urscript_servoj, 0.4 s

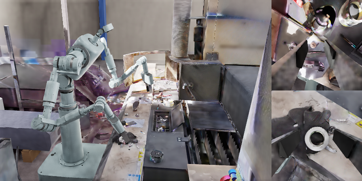R joints 126 -56 -71 -116 51 94 -29, 359 -449 41, 39 22 -89, 53 -85 2, 80. L joints -147 -97 122 -114 9 126 -59, 479 302 84, 18 11 -98, 54 -84 0, 40. Camera 573 -1774 844, -10 93 -34, 99 11 0
servoj([2.1958, -0.9771, -1.2322, -2.0187, 0.8956, 1.6329, -0.5040]) # right
rq_move(24) # right
servoj([-2.5732, -1.6861, 2.1214, -1.9827, 0.1525, 2.1992, -1.0277]) # left
rq_move(138) # left

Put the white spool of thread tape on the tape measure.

servoj([2.1958, -0.9773, -1.2329, -2.0174, 0.8951, 1.6323, -0.5040]) # right
rq_move(127) # right
rq_move(141) # left
